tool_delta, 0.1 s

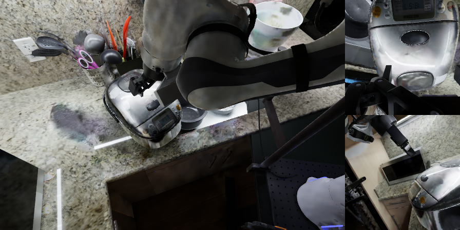R -58 420 368, -20 94 27, -81 0 -59, 83. Camera 876, 0 84 54, 100 0 0

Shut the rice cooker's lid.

done
